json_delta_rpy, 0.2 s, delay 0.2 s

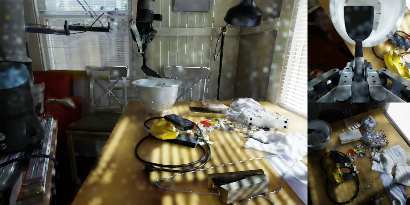R 486 180 333, -12 1 -99, 57 -82 -8, 18. Camera 165 -668 322, 40 88 -27, 91 -41 0

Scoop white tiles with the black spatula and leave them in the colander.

{"arm": {"rotation": {"roll": -0.1, "pitch": -0.1, "yaw": -0.1}, "grip": 0.00}}
